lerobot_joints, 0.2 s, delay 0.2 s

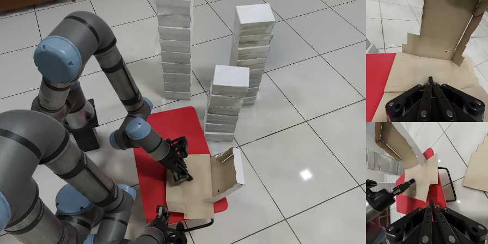R joints -118 -91 -160 -14 135 -4, 252 -322 50, 39 59 -71, -21 -69 -69, 1. L joints -127 -120 -134 21 90 -25, 375 -195 17, 49 -37 -79, -28 -92 26, 0. Camera 189 -703 1088, 18 57 -80, 95 -31 0
{"right_j1.pos": -118.3, "right_j2.pos": -90.9, "right_j3.pos": -159.7, "right_j4.pos": -14.0, "right_j5.pos": 134.8, "right_j6.pos": -4.3, "right_grip.pos": 1, "left_j1.pos": -126.5, "left_j2.pos": -120.1, "left_j3.pos": -133.7, "left_j4.pos": 21.5, "left_j5.pos": 89.6, "left_j6.pos": -24.6, "left_grip.pos": 0}

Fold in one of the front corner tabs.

{"right_j1.pos": -113.1, "right_j2.pos": -86.1, "right_j3.pos": -159.6, "right_j4.pos": -13.8, "right_j5.pos": 134.1, "right_j6.pos": 2.8, "right_grip.pos": 0, "left_j1.pos": -126.6, "left_j2.pos": -120.1, "left_j3.pos": -133.7, "left_j4.pos": 21.2, "left_j5.pos": 89.6, "left_j6.pos": -24.6, "left_grip.pos": 0}
